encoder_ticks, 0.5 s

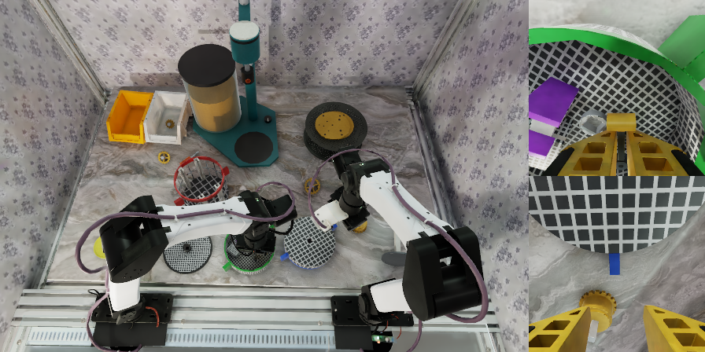R joints 15 84 55 -61 0 -106, 231 -247 73, 1 -1 -100, 86 50 0, 38. L joints -64 113 77 -55 4 -55, 152 -12 26, -6 -1 -100, -13 -99 1, 5. Camera -84 -49 877, 48 2 -88, 1 -100 -2
2216,3004,2673,1360,2047,837,38,1316,3335,2926,1422,2091,1426,5

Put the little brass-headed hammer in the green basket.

2216,3004,2673,1360,2047,837,39,1316,3336,2928,1422,2073,1422,0
